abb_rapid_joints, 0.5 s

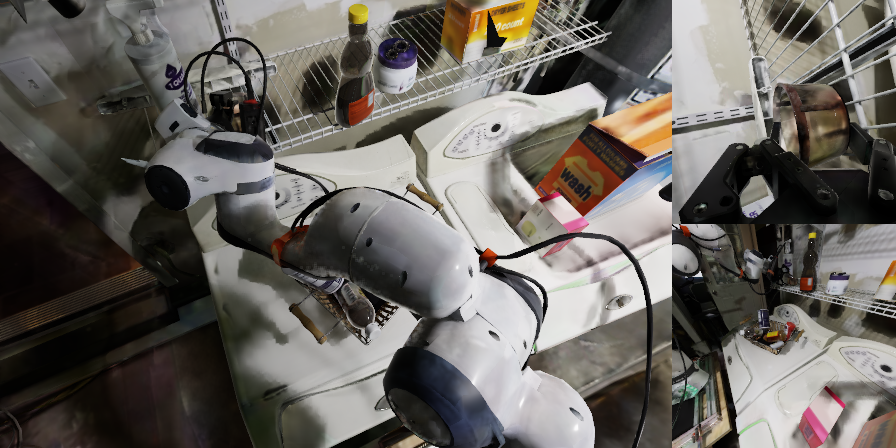R joints -8 27 33 -83 -82 129 -2, 819 143 341, 79 -40 -47, -42 21 -88, 61. Camera 196 184 909, 45 -20 -87, -40 -91 0
MoveAbsJ [-7.8,26.9,33.2,-83.1,-81.9,129.4,-1.6], vmax, fine, tool0;
g_MoveTo 61.3;

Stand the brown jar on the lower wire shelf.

MoveAbsJ [-8.0,26.2,33.2,-83.2,-81.6,129.3,-1.9], vmax, fine, tool0;
g_MoveTo 61.1;
